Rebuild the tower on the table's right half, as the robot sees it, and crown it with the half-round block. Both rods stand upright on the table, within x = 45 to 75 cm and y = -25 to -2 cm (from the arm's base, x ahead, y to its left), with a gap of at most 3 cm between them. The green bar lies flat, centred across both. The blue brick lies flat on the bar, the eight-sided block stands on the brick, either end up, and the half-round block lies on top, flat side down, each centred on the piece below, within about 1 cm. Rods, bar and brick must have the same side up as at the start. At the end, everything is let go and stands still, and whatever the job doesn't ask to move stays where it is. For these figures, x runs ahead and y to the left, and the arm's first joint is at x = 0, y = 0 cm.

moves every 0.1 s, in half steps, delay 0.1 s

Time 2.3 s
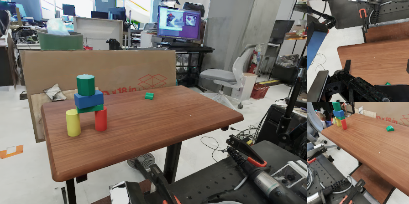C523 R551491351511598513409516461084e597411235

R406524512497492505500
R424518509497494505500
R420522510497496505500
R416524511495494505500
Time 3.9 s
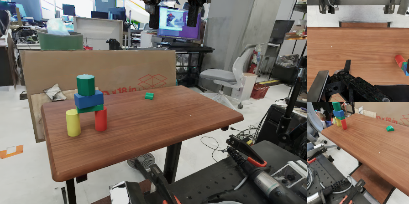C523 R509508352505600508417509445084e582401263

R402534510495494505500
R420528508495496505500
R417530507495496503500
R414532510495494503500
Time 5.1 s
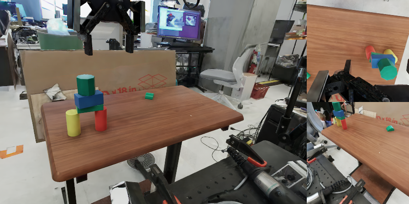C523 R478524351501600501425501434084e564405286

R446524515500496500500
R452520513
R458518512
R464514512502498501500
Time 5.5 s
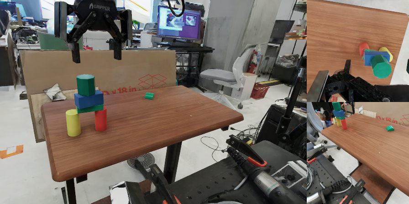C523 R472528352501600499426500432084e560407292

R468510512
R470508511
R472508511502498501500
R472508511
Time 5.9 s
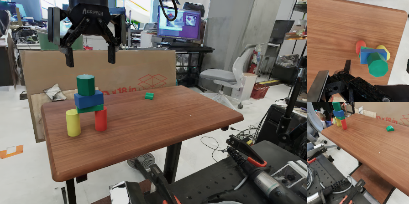C523 R469530352501600499427500431084e557409294

R476506510
R482502510
R486498509
R488496511
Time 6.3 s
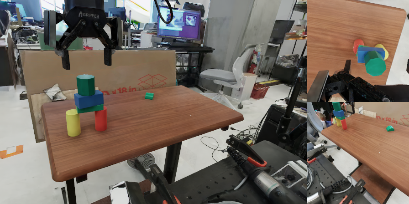C523 R467531352501600498428500431084e556409296

R488496509
R490496509
R491498506
R493500506
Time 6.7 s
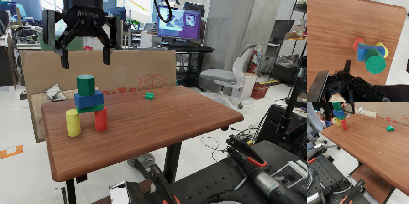C523 R466531353501600499428500431084e556410296

R497500503
hold
hold
hold
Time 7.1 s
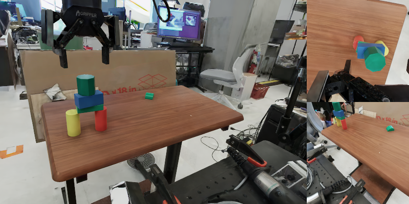C523 R466531353501600500427500431084e555410296

hold
R500518508498504500500
R499536515498510500500
R499556515500508500500
R501566514500506500500
R502564510
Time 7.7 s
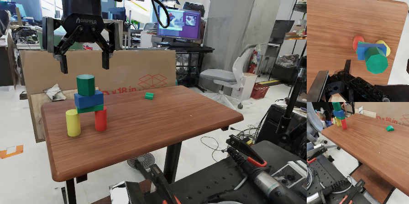C523 R465535354500600500425500433084e554411298

R503544505
R505534505
R505526503
R505524503
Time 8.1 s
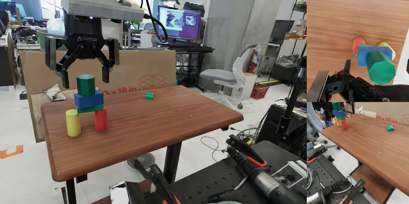C523 R465543355500600499425500434084e551414302

R507524503
R507524503
R509522502
R509522502
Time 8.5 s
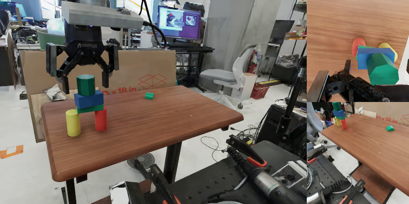C523 R465546355500600499425499434084e550415304

R509520502
R509514502
R509508502
R509504502
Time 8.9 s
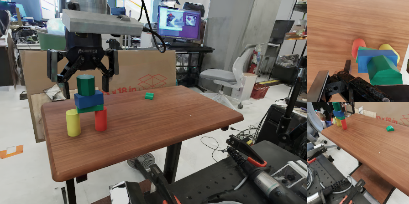C523 R465548355500600499425499434084e549416305

R509500502
R508500500
R506500499
R506500499
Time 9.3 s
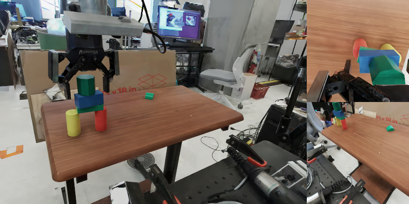C523 R465549355500600499425500434084e549416305

R505498497
R503498497
R504496499
R504496499
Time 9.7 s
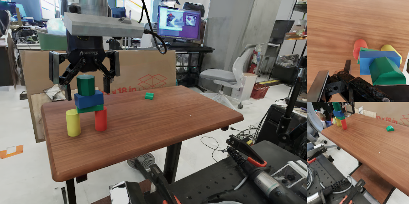C523 R465549355500600500425500434084e549416305

R502494500
R502494500
R502496500
hold
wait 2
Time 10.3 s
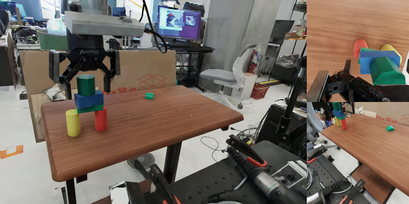C523 R466549355500600500425500434084e549416304

hold
hold
R500500500500500500460
R500500500500500500460
R500500500500500500460
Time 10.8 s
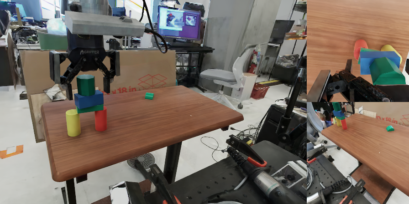C523 R466549355500600500425500434076e549416304

R500500500500500500460
R500500500500500500460
R500500500500500500460
R500500500500500500460
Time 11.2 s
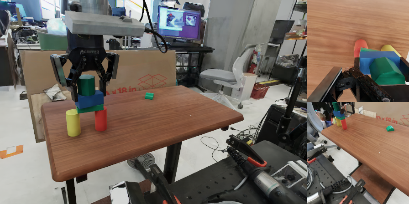C523 R466549355500600500425500434060e549416304

R500500500500500500460
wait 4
R500476500
R500452500
R530450503500502500490
R561456506
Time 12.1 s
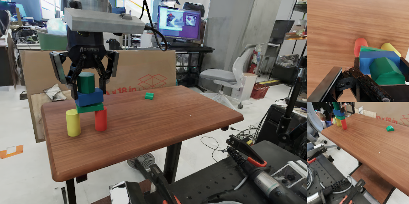C523 R465546356500600501425500434060e550415303

R588468506496504499490
R604484507494504499490
R608494506494504499490
R604500505
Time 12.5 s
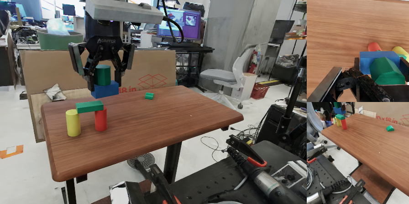C523 R476543358501600501423502437060e556411299

R597510504497502503490
R594516505
R592522505499502504490
R586532507499502504490
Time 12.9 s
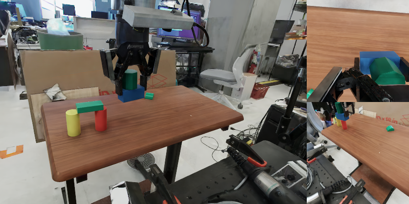C523 R492545360503600500421502439060e561408297

R582540508499502504490
R576546509497502505490
R563556508499502504490
R547558510
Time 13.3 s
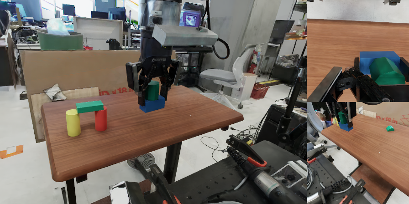C523 R505551361502600500419502441060e563408297

R533558509499500504490
R521556510
R515550513499498502490
R509538514
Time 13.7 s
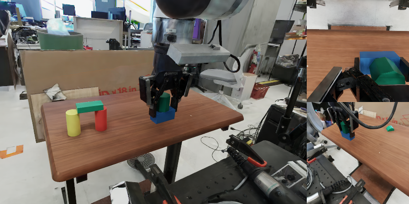C523 R511558360501600500418501443060e563409300

R503532514
R499530515
R497528513
R497530513
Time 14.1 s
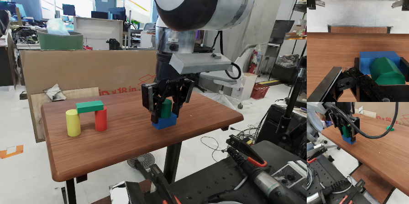C523 R512562360501600500418501443060e562410303

R495530513
R495530513
R495526513
R493520514
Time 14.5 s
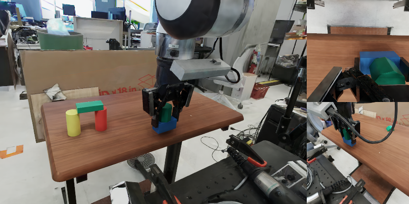C523 R513565360501600499418500442060e561412305

R491516514
R491512514
R491510514
R491508514
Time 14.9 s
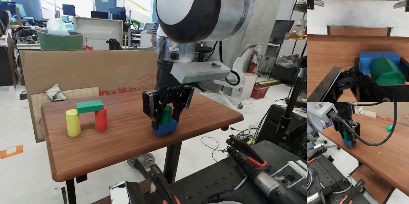C523 R513566360501600499418500442060e561412306

R491508514
R491508514
R494508512
R496506509
R499504504
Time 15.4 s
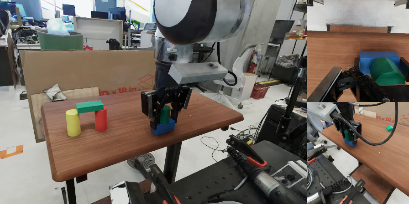C523 R512567362501600500419500442060e560413307

hold
hold
hold
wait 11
R501498496
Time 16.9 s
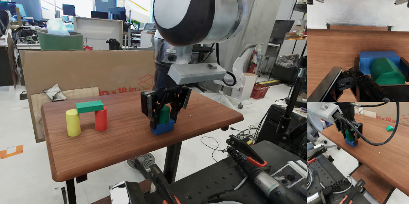C523 R512567363500600500419500442060e560413308

R501498496500500500524
R501498496500500500524
R501474496500500500524
R500448498500500500518
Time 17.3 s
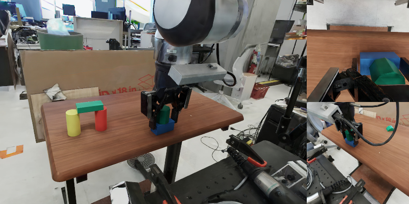C523 R512568362501600499419500442070e560413307

R498424500500500500509
R502406500
R469404491500504500500
R436408482498508500500
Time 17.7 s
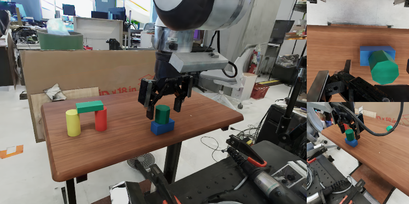C523 R511560363500600500419501441084e563410303

R410428476498510500500
R396446477496512501500
R401464480496512499500
R400478484496512499500
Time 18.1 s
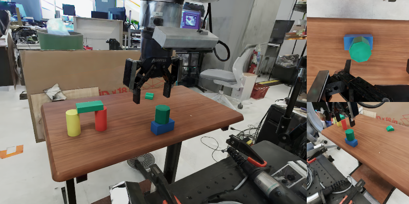C523 R501550361500600501419501442083e563408297

R396488487496512499500
R401496490496512499500
R397504491496512499500
R393508492495512497500
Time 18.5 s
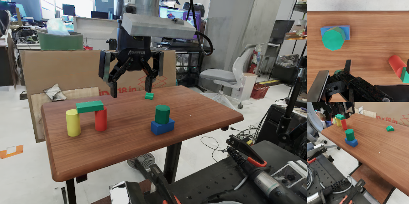C523 R489547358499600501417500445083e560409297

R400510492495510497500
R402516494497510497500
R413520496497510497500
R423522497497508497500
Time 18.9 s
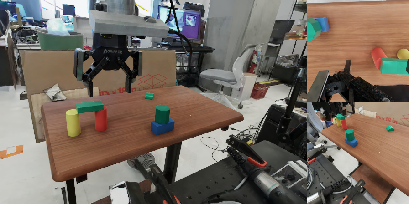C523 R476548356498600501415499447083e555412301

R434522499497508497500
R442518499497508497500
R457514500499508494500
R469516501499506494500
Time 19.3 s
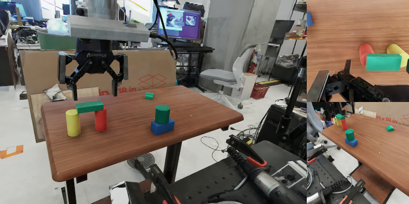C523 R468550356498600500414498449083e551415304

R478518503499506496500
R484522504499504496500
R486524503499504496500
R484524504
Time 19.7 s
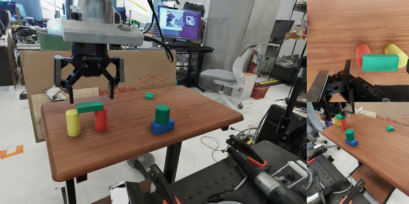C523 R467552355499600499414499449083e549417305

R485524506
R483518506
R481514506
R481508506
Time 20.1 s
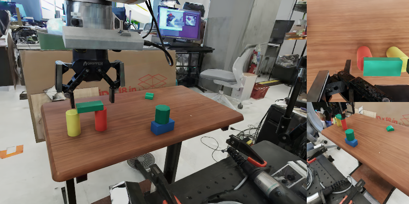C523 R468555355500600499414499449083e548418306

R481506506
R481506506
R481506506
R484506504
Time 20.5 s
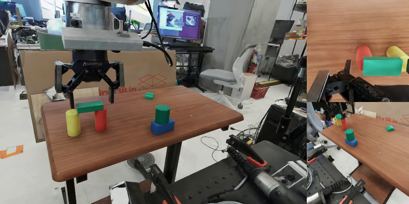C523 R467555355500600499414499449083e547418307

R488504503
R494502501
hold
hold
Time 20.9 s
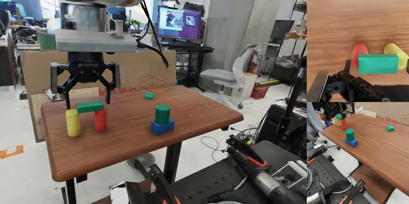C523 R465556356500600500413500451083e546419307

R504498499
R504498499
R503498497
R503498497
R503498497
R503498497
R503498497
R503498497
R503498497
R503498497
R504498499
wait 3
R502498500500500500460
R502498500500500500460
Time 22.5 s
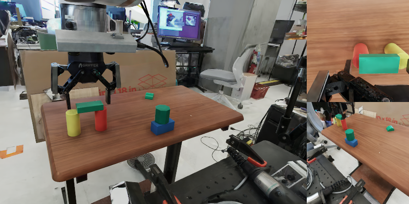C523 R465556356500600499413500451082e546419307

R502498500500500500460
R502498500500500500460
R502498500500500500460
R502498500500500500460
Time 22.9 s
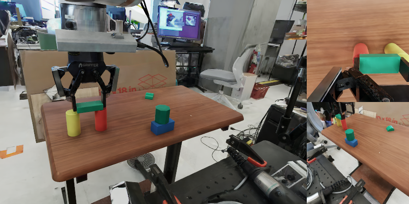C523 R465556356500600499413500451060e546419307

R502498500500500500460
R502498500500500500460
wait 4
R500478498
R500452498
R524450513500492500490
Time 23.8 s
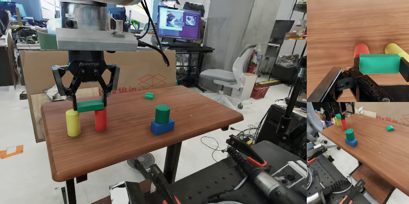C523 R465555356501600500413500451060e547419306

R550458528500484502490
R570472537499478502490
R584494542496474501490
R583508540497472503490
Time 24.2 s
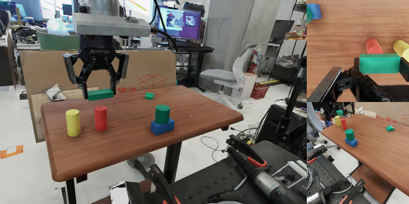C523 R472549361502600501417502445060e551415305

R577516538497472503490
R567530534497472505490
R561540533497472507490
R555546534497472507490
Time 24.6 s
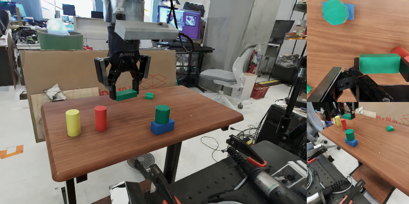C523 R486551367504600500425503434060e556414306

R545558533499472506490
R532564530499474506490
R518568525501478506490
R509566522501480506490
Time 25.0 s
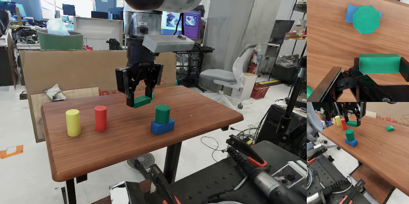C523 R495557370503600499434501425060e558415309

R503558522501484506490
R499542521501488506490
R494536520501492506490
R490534519503494503490
